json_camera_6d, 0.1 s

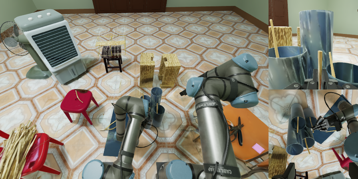R 296 12 703, -37 38 85, -79 35 -50, 87. L 137 201 1123, 50 -65 57, 86 37 -34, 9. Camera 1315, -2 -65 -76
{"right": {"position": [0.296, 0.012, 0.703], "rotation": [0.491, 0.855, -0.168, -0.790, 0.355, -0.500], "gripper": 0.087}, "left": {"position": [0.137, 0.201, 1.123], "rotation": [-0.006, -0.667, -0.745, 0.863, 0.373, -0.340], "gripper": 0.009}}

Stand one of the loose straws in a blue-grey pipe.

{"right": {"position": [0.296, 0.012, 0.704], "rotation": [0.491, 0.855, -0.169, -0.790, 0.355, -0.499], "gripper": 0.088}, "left": {"position": [0.137, 0.236, 1.163], "rotation": [-0.007, -0.668, -0.744, 0.863, 0.372, -0.342], "gripper": 0.000}}
